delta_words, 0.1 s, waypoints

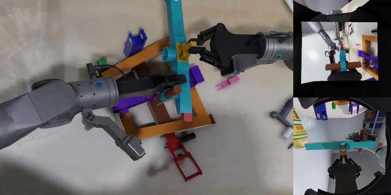R 203 598 254, -100 -1 -7, 7 0 -100, 9. L 186 647 195, 95 17 25, -18 98 -1, 22. Camera 848, 18 96 23, 98 -18 0

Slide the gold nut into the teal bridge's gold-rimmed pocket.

R left 2 down 11 near 1 tipnear 1 close 9 L right 0 tipaway 0 close 12
